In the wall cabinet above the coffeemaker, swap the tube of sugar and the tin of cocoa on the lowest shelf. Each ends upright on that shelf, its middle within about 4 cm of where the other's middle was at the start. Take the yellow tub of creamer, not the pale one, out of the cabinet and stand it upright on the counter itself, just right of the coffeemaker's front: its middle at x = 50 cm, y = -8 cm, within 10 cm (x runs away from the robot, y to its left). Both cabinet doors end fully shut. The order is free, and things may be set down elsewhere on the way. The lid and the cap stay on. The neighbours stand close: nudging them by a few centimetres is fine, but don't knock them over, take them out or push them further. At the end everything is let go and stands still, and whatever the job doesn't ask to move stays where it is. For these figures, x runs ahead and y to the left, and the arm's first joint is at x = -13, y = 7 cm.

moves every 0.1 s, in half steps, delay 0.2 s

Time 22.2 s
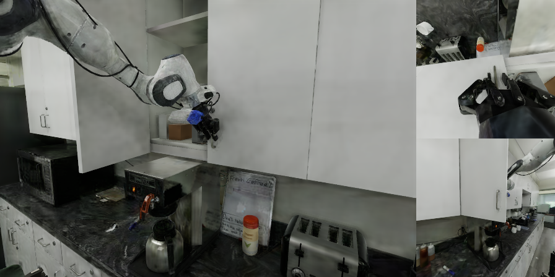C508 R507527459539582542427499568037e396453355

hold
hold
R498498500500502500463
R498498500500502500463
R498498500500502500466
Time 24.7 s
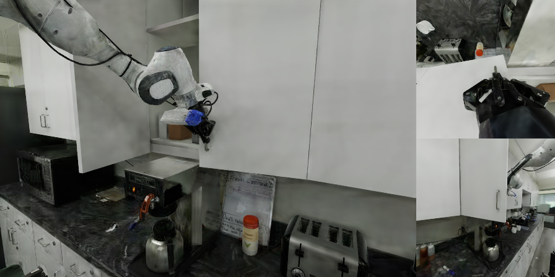C508 R500527442531583547417499556009e391447342

R480498382502478499491
R486498381502478499491
R492498383504478499491
R498498384504478499491
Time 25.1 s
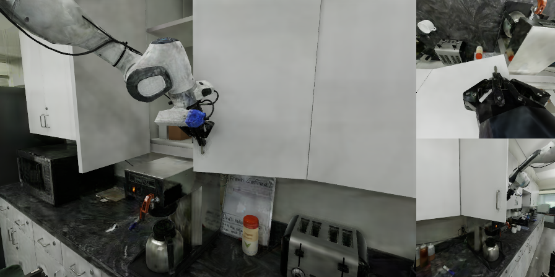C508 R497527427525583550411499546009e386445332

R502498385504478499491
R507498386504478499491
R511498389504478499491
R516498393504480499491
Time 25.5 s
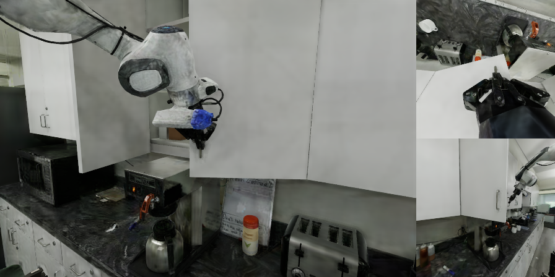C508 R497527412519583552406499535009e384443325

R520498394505480497491
R525498397505480497491
R529498400506478499491
R532498405506478499491
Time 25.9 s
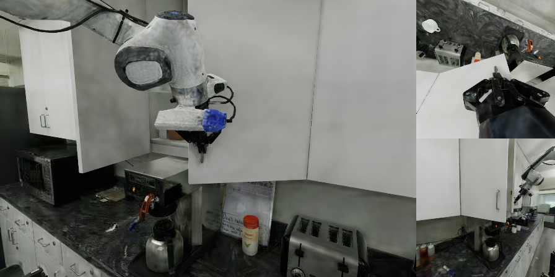C508 R499527397513583554403499525009e383443320

R535498408504476501491
R539498411504476501491
R542498412504476501491
R547498411504476501491
